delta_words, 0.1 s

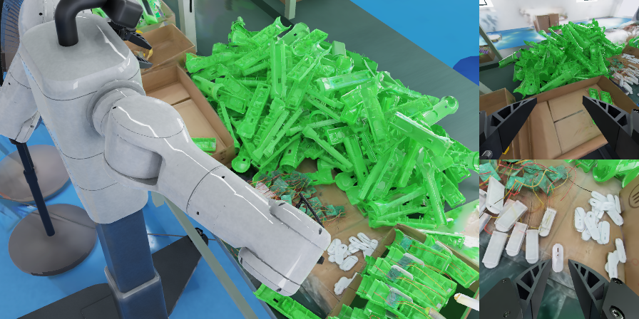R 149 1111 739, 36 89 27, 84 -18 -51, 28. L -261 901 1296, 81 58 13, 14 3 -99, 90. Camera 1141, 0 71 70, 100 0 0

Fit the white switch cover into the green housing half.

R left 1 down 2 away 1 tipaway 0 close 1
